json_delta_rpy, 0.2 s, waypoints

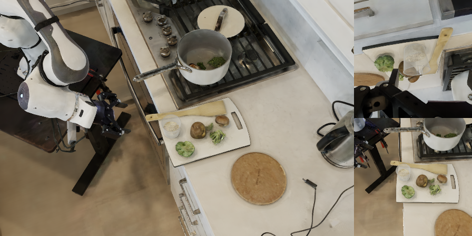R 522 -178 132, 54 47 -70, -56 82 12, 87. Camera 899 -623 1083, -21 47 -86, 91 41 0

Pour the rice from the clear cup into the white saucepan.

{"arm": {"position": {"x": 42.7, "y": -9.7, "z": -20.6}, "rotation": {"roll": 2.9, "pitch": -10.1, "yaw": 4.6}}}
